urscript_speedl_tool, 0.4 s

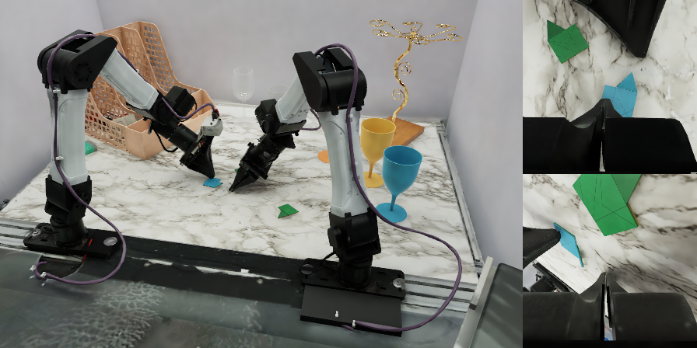R -68 676 942, -60 79 13, 76 61 -24, 0. L -133 663 986, 78 62 -13, -17 0 -99, 0. Camera 687, 0 56 83, 100 0 0

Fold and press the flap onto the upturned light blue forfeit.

speedl(in_tool([0.003, -0.026, 0.021, 0.03, -0.04, -0.05]), a=5) # right
rq_move(255) # right
speedl(in_tool([-0.009, 0.004, -0.005, -0.01, 0.00, -0.02]), a=5) # left
rq_move(255) # left
